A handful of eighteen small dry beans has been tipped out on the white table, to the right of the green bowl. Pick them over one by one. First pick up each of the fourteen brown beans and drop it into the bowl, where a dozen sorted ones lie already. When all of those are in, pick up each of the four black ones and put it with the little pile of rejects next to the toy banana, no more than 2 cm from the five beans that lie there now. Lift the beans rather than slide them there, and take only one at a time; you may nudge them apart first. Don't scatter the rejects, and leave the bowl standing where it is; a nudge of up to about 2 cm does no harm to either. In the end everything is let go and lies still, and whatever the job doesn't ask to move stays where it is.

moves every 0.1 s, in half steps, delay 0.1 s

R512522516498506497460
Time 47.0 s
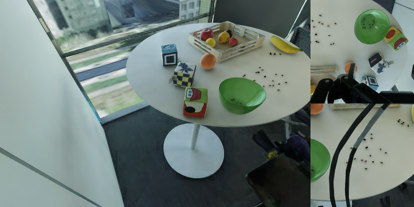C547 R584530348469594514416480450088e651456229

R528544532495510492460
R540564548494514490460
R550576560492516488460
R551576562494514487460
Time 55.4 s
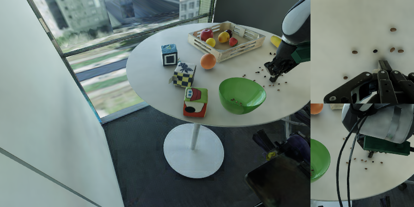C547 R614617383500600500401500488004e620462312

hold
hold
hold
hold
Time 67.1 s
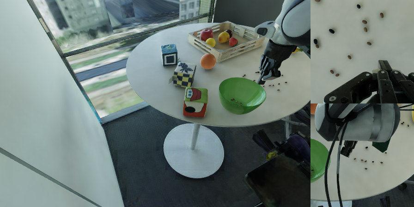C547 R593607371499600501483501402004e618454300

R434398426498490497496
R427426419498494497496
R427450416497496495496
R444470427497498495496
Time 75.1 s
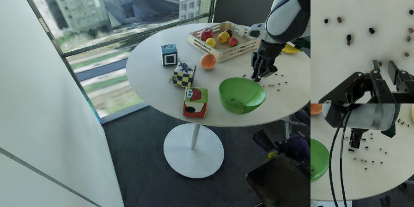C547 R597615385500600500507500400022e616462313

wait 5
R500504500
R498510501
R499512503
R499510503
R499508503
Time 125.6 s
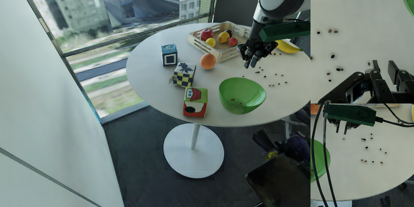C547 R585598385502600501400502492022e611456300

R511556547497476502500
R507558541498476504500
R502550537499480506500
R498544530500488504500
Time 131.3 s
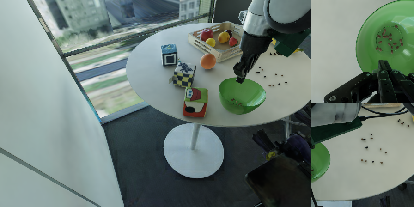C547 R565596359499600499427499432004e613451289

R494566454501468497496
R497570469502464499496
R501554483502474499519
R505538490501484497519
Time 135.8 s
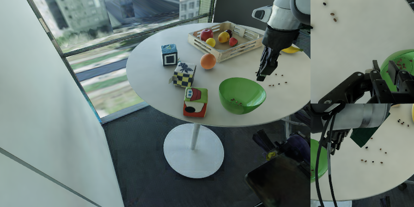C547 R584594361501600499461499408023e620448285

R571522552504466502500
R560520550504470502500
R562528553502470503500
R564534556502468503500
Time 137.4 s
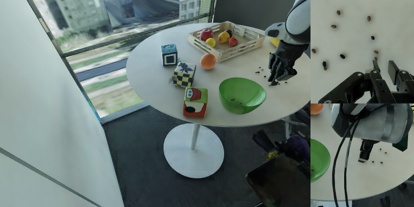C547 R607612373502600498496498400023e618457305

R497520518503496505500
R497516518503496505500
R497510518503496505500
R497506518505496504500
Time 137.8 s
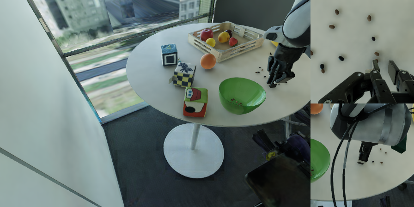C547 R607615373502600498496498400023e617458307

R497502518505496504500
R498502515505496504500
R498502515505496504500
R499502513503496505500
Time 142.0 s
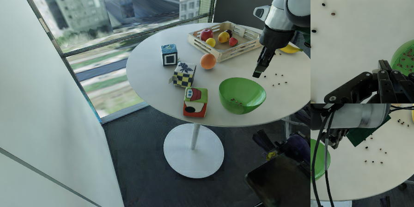C547 R581595365498600501443500418004e618449288

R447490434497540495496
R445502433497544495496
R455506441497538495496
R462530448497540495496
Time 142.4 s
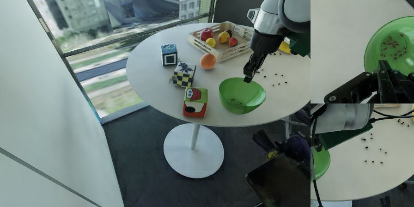C547 R570594358498600501429499430004e617449286

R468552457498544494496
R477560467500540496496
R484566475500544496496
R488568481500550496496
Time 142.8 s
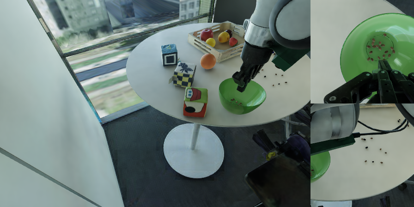C547 R565600352499600500417499444004e613451288

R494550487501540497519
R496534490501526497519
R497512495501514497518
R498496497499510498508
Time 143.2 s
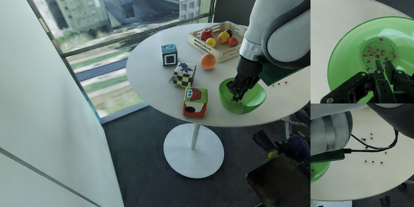C547 R564608351500600500409500458018e608453292

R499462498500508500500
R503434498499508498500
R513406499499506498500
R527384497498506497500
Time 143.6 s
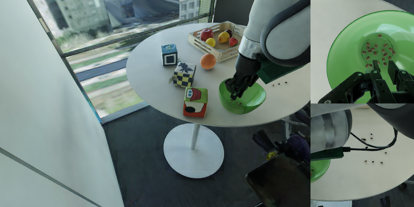C547 R563605352499600501409499459022e609453291

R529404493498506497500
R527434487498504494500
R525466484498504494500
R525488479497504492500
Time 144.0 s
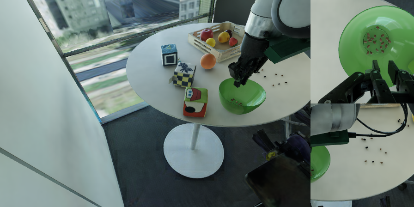C547 R563593354497600501408498460022e615449284

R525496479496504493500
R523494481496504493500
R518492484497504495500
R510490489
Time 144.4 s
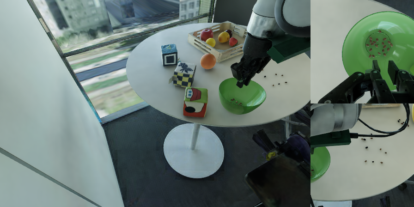C547 R565593353499600500408499461022e616449283

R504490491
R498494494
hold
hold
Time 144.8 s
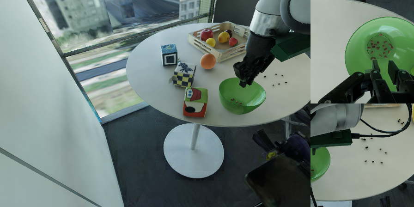C547 R566592352500600499408500462022e618448282

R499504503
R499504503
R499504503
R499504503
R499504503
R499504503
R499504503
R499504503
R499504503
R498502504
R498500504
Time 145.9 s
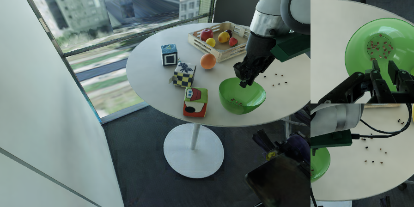C547 R567592351501600499407500462022e618448282

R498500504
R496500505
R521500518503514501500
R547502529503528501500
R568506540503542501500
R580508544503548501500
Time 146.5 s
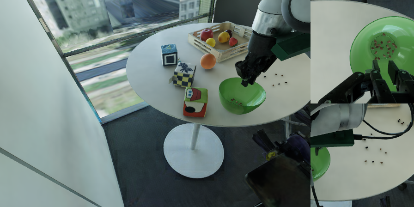C547 R570592353501600499405500469022e618448282

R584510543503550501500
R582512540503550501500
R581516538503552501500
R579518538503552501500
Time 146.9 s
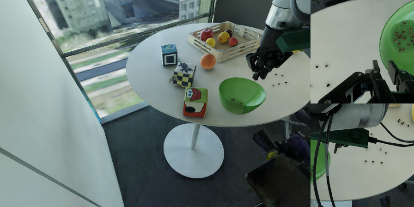C547 R583593361501600499400501493022e620448284

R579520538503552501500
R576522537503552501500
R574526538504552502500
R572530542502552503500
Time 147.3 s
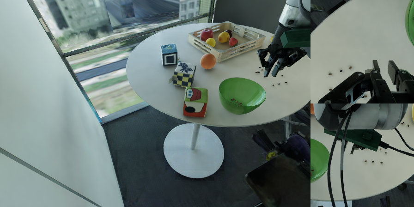C547 R594595365502600499401502515022e621449287

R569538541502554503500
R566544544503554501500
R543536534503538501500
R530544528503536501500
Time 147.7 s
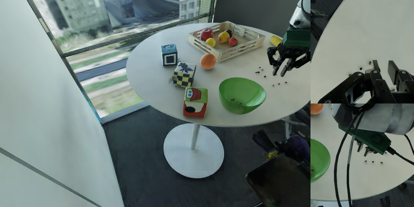C547 R607600371501600499409501542022e621451293

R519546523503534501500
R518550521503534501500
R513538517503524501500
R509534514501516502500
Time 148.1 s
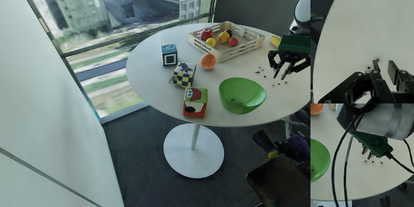C547 R610606373501600499416501555022e618453298

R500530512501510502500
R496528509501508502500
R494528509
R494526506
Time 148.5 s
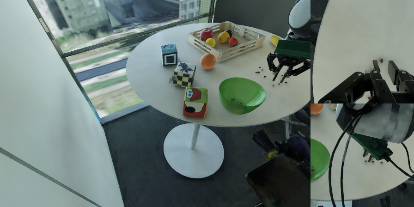C547 R612610374501600498419502558022e616456302

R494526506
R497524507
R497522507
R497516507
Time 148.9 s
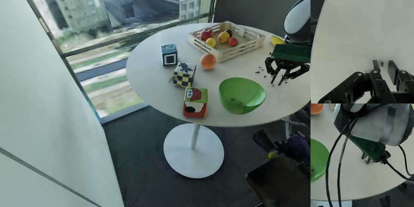C547 R611614374502600498420502559022e615458305

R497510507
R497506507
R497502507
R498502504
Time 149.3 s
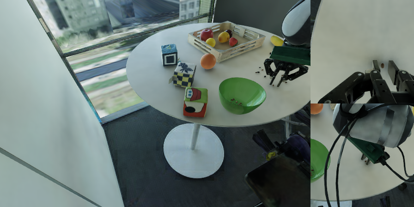C547 R611615374501600498420502560022e615459306

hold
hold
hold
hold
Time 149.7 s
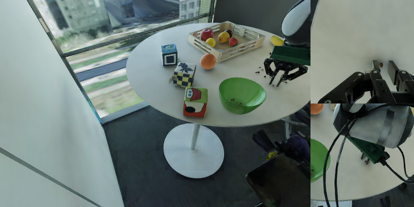C547 R611615375500600499420501560022e615459307

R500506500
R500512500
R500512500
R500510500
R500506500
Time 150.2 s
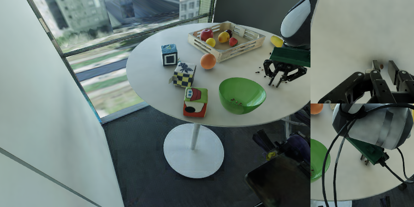C547 R611616375500600499420501560022e615459307

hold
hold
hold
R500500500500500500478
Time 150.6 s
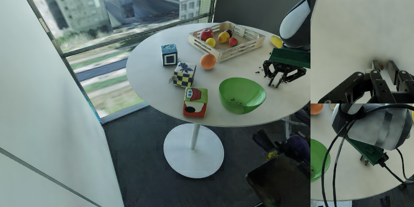C547 R611617375500600499420501560022e614460308

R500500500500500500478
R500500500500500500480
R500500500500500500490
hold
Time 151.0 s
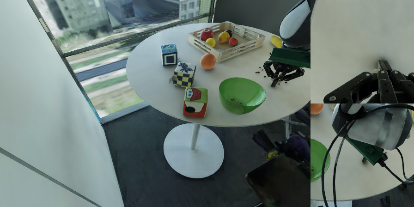C547 R611617375500600499420501560004e615460308

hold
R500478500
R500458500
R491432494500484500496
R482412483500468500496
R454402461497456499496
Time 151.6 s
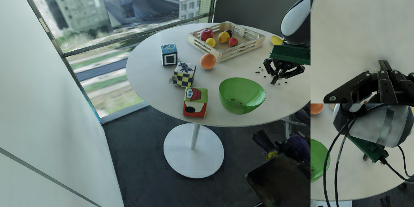C547 R610614377500600501418500557004e615458306

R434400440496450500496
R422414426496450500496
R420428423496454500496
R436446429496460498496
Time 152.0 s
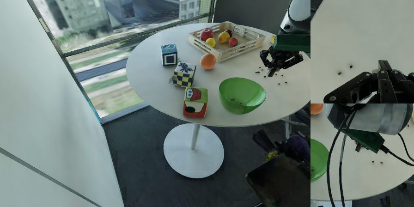C547 R600602374499600502407499536004e618452296

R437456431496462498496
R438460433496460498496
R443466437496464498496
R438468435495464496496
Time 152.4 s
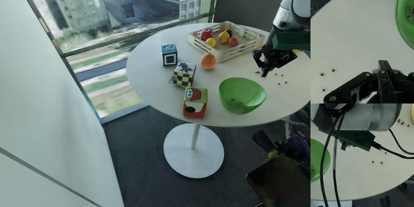C547 R588596367499600502401499517004e619450289

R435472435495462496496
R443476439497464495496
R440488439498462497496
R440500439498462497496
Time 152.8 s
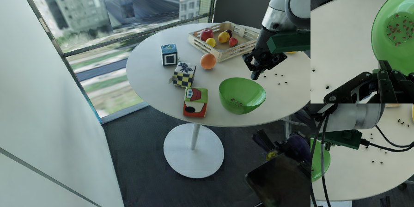C547 R577594361499600501400499498004e618449285

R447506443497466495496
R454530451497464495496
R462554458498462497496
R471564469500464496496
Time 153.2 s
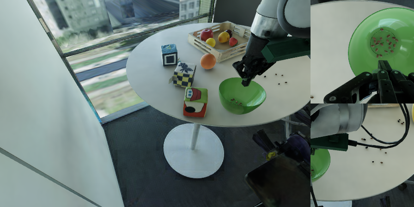C547 R567595354499600500402499480004e616449285

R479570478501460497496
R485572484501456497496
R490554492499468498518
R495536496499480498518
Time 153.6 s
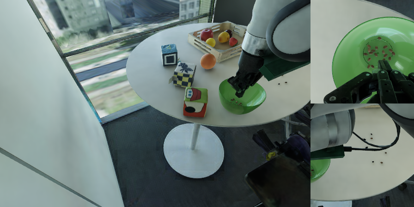C547 R564605350500600500408500461004e610452290

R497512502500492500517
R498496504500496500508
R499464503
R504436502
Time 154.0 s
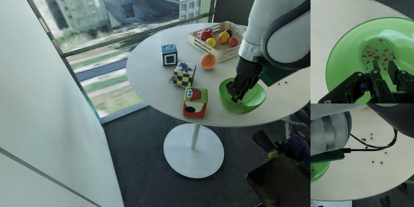C547 R563608350500600500411500455022e608453292

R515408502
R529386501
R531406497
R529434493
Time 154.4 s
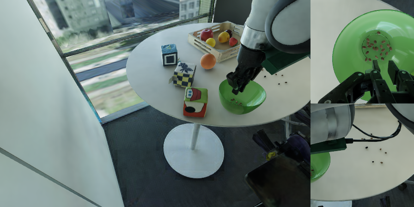C547 R563598353499600500411499455022e612451288

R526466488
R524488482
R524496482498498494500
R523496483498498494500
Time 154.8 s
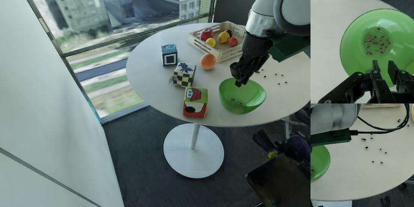C547 R564593353498600500411499455022e616449283

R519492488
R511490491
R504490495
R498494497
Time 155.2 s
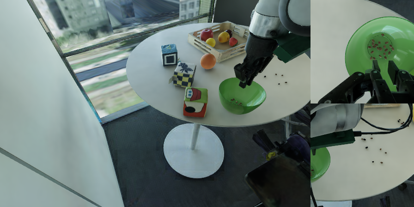C547 R567592352500600500411500454022e617448282

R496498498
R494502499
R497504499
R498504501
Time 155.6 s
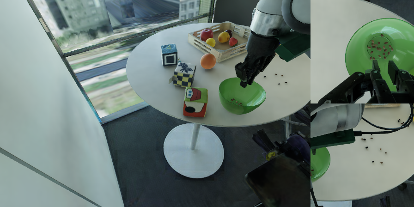C547 R566592351501600500411500454022e618448281

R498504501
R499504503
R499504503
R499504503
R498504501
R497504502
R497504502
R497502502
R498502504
